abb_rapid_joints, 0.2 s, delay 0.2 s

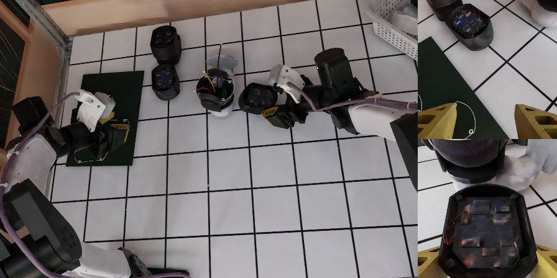R joints 28 128 74 18 -44 -26, 420 43 41, 19 88 -43, 97 -23 -3, 60. L joints 33 91 54 -30 44 61, 343 386 101, 61 -44 -66, -61 -79 -4, 45. Camera -10 -20 877, 36 22 -91, 8 -98 -20
T_ROB_R: MoveAbsJ [27.9,128.2,74.3,17.6,-43.8,-25.5], vmax, fine, tool0;
T_ROB_R: g_MoveTo 59.6;
T_ROB_L: MoveAbsJ [33.0,91.2,54.2,-30.1,44.2,61.4], vmax, fine, tool0;
T_ROB_L: g_MoveTo 44.7;

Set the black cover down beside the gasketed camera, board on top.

T_ROB_R: MoveAbsJ [27.7,132.7,75.5,22.7,-42.4,-25.0], vmax, fine, tool0;
T_ROB_R: g_MoveTo 42.8;
T_ROB_L: MoveAbsJ [35.4,99.9,62.1,-24.1,37.1,53.0], vmax, fine, tool0;
T_ROB_L: g_MoveTo 37.2;
